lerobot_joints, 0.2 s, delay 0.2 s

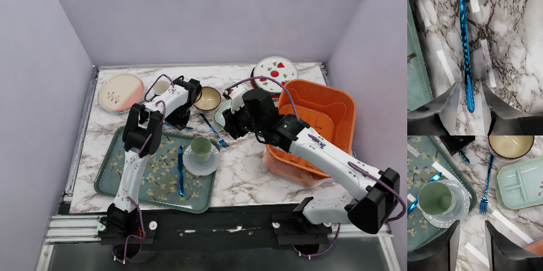R joints 41 74 67 -29 0 0, 280 -53 234, 60 54 -59, 67 -75 0, 32. L joints -27 136 112 -70 -22 -105, 416 136 17, 10 39 -92, 98 -22 2, 28. Camera -167 35 948, 49 0 -87, -1 -100 -1
{"right_j1.pos": 41.2, "right_j2.pos": 74.2, "right_j3.pos": 67.1, "right_j4.pos": -28.6, "right_j5.pos": 0.1, "right_j6.pos": -0.3, "right_grip.pos": 37, "left_j1.pos": -26.7, "left_j2.pos": 135.9, "left_j3.pos": 111.7, "left_j4.pos": -70.4, "left_j5.pos": -22.3, "left_j6.pos": -104.9, "left_grip.pos": 32}

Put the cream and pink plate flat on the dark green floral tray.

{"right_j1.pos": 41.2, "right_j2.pos": 74.2, "right_j3.pos": 67.1, "right_j4.pos": -28.6, "right_j5.pos": 0.1, "right_j6.pos": -0.3, "right_grip.pos": 37, "left_j1.pos": -25.9, "left_j2.pos": 131.4, "left_j3.pos": 112.5, "left_j4.pos": -73.9, "left_j5.pos": -22.2, "left_j6.pos": -103.1, "left_grip.pos": 32}
